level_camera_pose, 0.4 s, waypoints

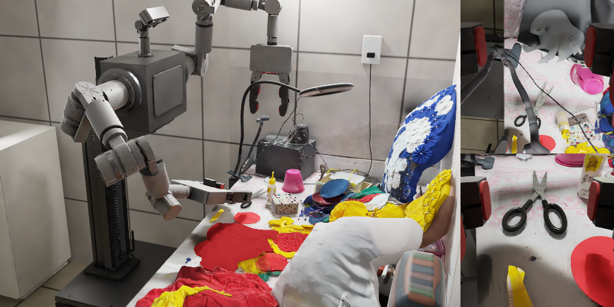R 14 819 1810, 56 34 76, 80 0 -60, 106. L 168 601 2187, -2 100 -3, 95 1 -31, 106. Camera 890, 0 34 94, 100 0 0
R503705703556534576580500440106 L542650797498600497595501469106

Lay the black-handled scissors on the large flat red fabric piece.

R507717710560534573577500437106
